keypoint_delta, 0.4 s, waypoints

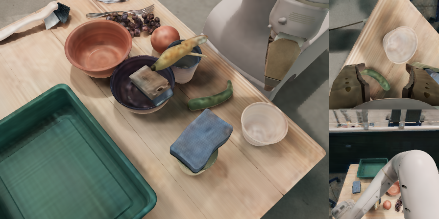R 211 481 323, -13 91 -38, -29 -40 -87, 90. Camera 597, 0 89 46, 100 0 0

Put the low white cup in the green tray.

R513538471481475447516524552
